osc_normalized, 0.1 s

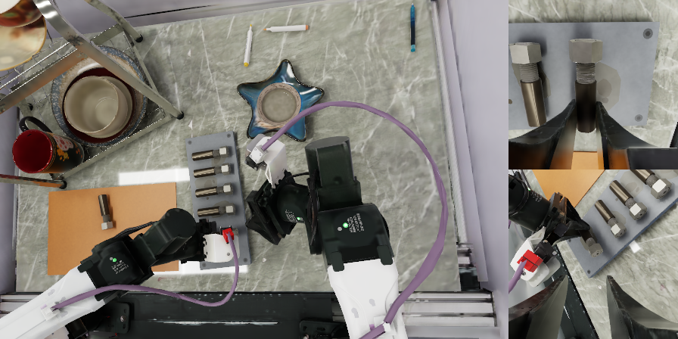R 278 -121 180, 5 84 -54, 71 -41 -57, 43. L 211 -1 52, 5 -52 -86, -99 -15 4, 20. Camera 304 -194 707, 10 15 -98, 3 -99 -14

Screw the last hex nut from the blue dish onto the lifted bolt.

[-0.002, -0.001, 0.002, 0.000, 0.000, 0.000, 0.00, -0.002, 0.002, -0.006, 0.000, 0.000, 0.000, 1.00]
